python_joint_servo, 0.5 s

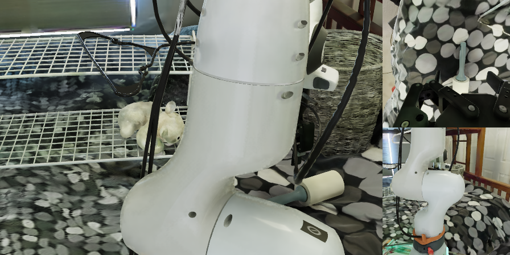R joints 6 9 11 -128 -3 137 49, 512 150 477, -3 0 -100, 51 86 -1, 89. Camera -400 -218 1081, 73 48 -49, 55 -83 0
arm.servo_j([0.096, 0.157, 0.185, -2.240, -0.049, 2.395, 0.847])
arm.gripper.move(0.089)

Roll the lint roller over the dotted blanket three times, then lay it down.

arm.servo_j([0.120, 0.156, 0.165, -2.240, -0.059, 2.422, 0.850])
